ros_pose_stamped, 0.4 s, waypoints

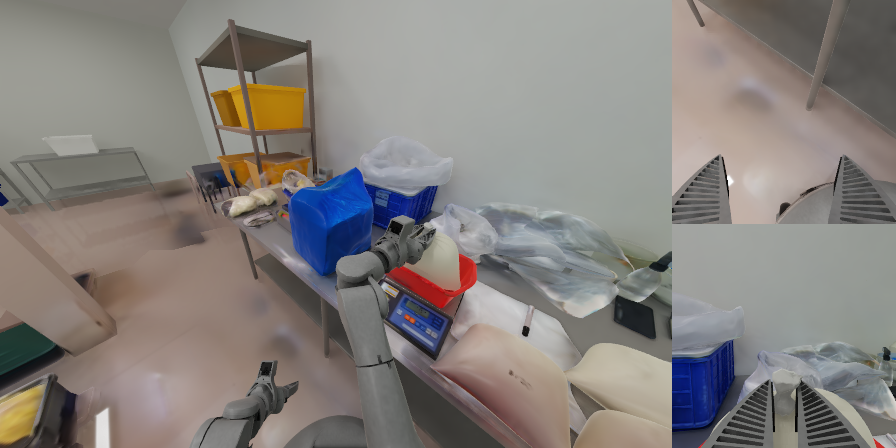R 556 -262 305, 64 -76 -4, -76 -64 -1, 24. L 344 232 -226, 51 1 -86, 0 -100 -1, 119. Base. Camera 50 25 623, 86 1 -51, 1 -100 0
right_pose: {position: {x: 0.5560, y: -0.2621, z: 0.3052}, orientation: {x: 0.653, y: -0.306, z: 0.629, w: 0.290}}
right_gripper: {position: 0.0239}
left_pose: {position: {x: 0.3438, y: 0.2321, z: -0.2262}, orientation: {x: -0.964, y: 0.002, z: -0.265, w: 0.004}}
left_gripper: {position: 0.1191}
base: {forward: 0.0000, left: 0.0000, turn_left: 0.000}

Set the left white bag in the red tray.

right_pose: {position: {x: 0.5513, y: -0.2675, z: 0.3022}, orientation: {x: 0.652, y: -0.309, z: 0.625, w: 0.298}}
right_gripper: {position: 0.0748}
left_pose: {position: {x: 0.3435, y: 0.2321, z: -0.2272}, orientation: {x: -0.964, y: 0.002, z: -0.264, w: 0.004}}
base: {forward: 0.0000, left: 0.0000, turn_left: -0.001}
